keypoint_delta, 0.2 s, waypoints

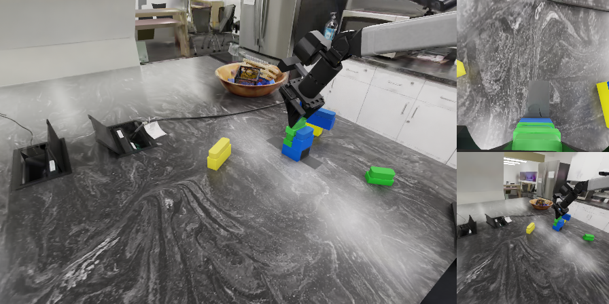R 218 347 646, -32 86 39, 77 0 64, 55. Camera 460, 1 58 81, 100 -2 0

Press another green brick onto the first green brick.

R500499500506498510489498497
